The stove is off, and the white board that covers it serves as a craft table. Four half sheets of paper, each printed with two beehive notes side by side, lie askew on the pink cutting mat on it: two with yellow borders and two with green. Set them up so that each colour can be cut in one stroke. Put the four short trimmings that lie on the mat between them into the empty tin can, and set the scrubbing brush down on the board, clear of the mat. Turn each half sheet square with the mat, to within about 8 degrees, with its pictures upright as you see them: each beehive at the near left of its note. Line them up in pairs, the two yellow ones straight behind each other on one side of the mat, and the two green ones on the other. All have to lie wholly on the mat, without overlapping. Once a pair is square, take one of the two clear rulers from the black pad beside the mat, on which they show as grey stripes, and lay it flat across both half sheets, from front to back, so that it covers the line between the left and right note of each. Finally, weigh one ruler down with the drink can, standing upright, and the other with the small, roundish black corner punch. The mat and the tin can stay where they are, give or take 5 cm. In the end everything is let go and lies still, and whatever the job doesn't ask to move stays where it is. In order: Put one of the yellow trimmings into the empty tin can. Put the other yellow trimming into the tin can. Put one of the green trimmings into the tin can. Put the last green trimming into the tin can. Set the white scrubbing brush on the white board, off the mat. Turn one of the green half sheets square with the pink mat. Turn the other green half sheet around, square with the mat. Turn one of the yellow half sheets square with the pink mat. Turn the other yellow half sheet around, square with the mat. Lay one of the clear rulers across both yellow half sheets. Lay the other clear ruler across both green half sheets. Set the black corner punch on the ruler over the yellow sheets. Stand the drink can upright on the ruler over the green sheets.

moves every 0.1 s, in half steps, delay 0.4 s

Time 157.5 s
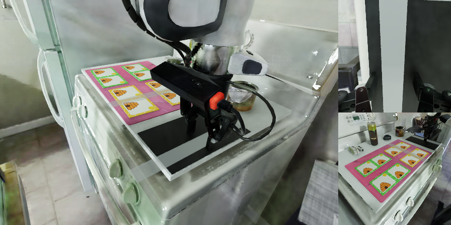C533 R521574333501600500561500421059e419458296

R505508503501500502460
R505510503499500502460
R501512504499500502460
R497516505499500502461
R497516505497500503465
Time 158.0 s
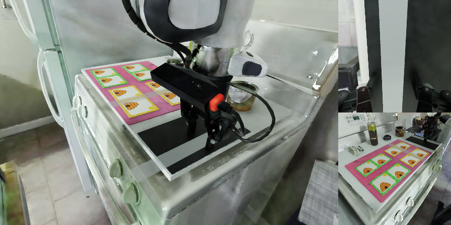C533 R522573333501600501561500421047e419459296

R497516505497500503466
R497516505497500503466
R497516505
R497516505
R484476515
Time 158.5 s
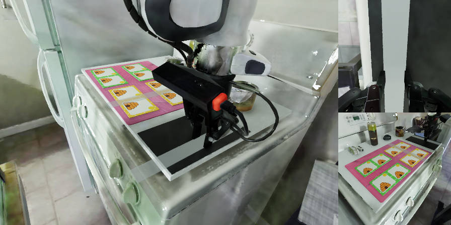C533 R522573333502600501561500421034e418458295

R469436523
R437424564
R410416594
R393432622496506501490
R388454632496508499490
R387474630493508498490
R391484627493508498490
R394486626493508498490
R399486627493508498490
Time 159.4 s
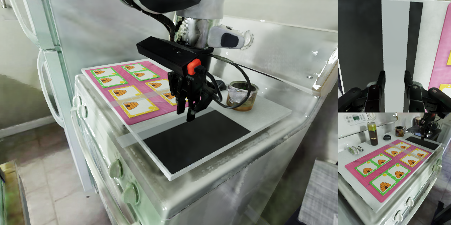C533 R509564353499600503561503421034e413457295

R404486629493508498490
R410486636493508498490
R416486643493510498490
R417488646493510498490
R418490648493510498490
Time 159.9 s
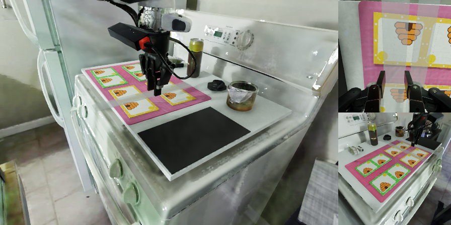C533 R487564381499600503560503420034e410457299

R418490650491508498490
R425492652491508498490
R432494657491508496490
R458502629491508496490
R477508602493508496490
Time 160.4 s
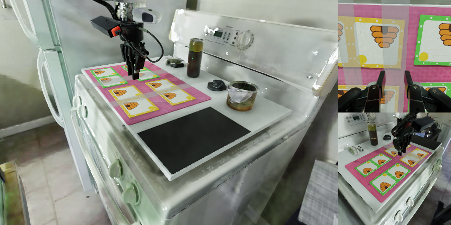C533 R467563409499600504558504419034e411460309

R499516569493508496490
R509518545492508494490
R512516526492506494490
R510516514494506493490
R510512507494504493490
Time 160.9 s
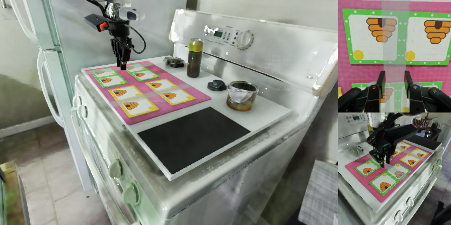C533 R454567432498600503557504418034e414466322

R512508505496504493490
R512506507498504492490
R512508507498504492490
R512508507498504492490
R512508507498504492490
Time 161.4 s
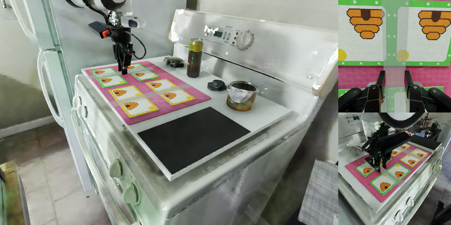C533 R454572434497600501556502417034e416469327

R512508507498504492490
R512508507498504492490
R512508507498504492490
R512508507498504492490
R512508507498504492490
R512508507498504492490
R512506507498504492514
R512506507498504492514
R531474493498498492540
R550440479500492492540
R590426451502482491540
R623426421504470491531
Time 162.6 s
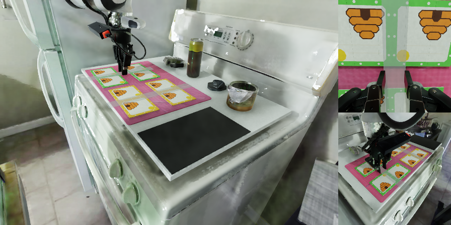C533 R454573435497600501556502417039e416469327

R646440398502466491522
R651456388502464491514
R645468388502464491505
R639476396504464493500
R636478401506464492500
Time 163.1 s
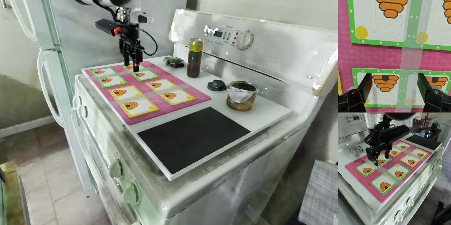C533 R470566429502600504565502424082e418468324

R635478405507466494500
R637476419507466496500
R643478432510464497500
R651480469510464497500
R663486503510464497500
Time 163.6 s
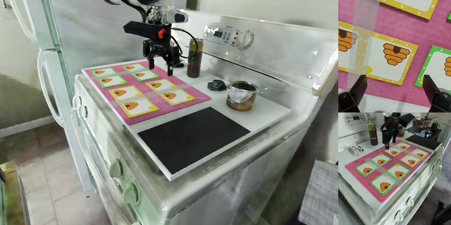C533 R500565411506600506580499440087e424467318

R668494541510466497500
R667500567508466500500
R636510569505474503500
R606514565505482503500
R566506548504490505500
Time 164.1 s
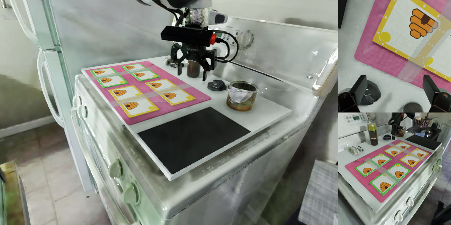C533 R528563402508599512591498458087e434473319

R536492531504494505500
R518478518504496505500
R509470510505496503500
R505468503503498503500
R502472499504498505500
